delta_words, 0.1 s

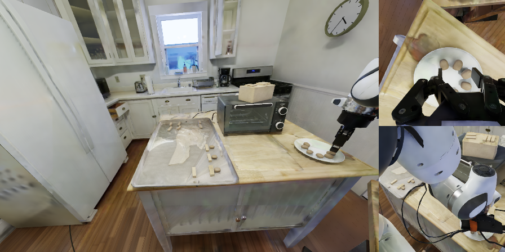R 616 362 408, -1 100 0, -82 -1 -58, 59. Camera 428, -3 47 88, 100 7 0

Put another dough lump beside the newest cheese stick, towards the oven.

R right 19 down 2 away 13 tipnear 1 ccw 2 tipright 1 open 1
